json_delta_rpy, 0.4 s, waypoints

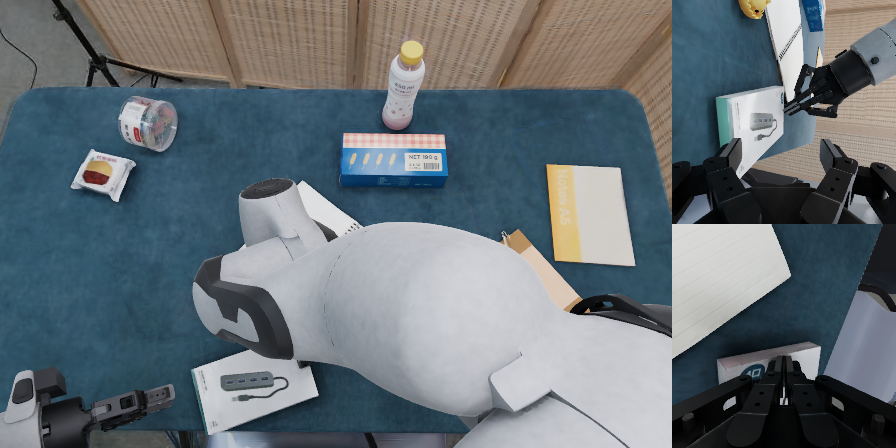R 313 16 43, -55 -11 -83, -77 -33 55, 1. L 247 219 97, 32 -88 -35, 11 -33 94, 71. Camera 232 -34 842, 37 0 -93, 0 -100 1

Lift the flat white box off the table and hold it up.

{"right": {"position": {"x": -0.5, "y": -20.6, "z": -25.7}, "rotation": {"roll": 3.0, "pitch": 0.9, "yaw": -0.1}, "grip": 0.00}}
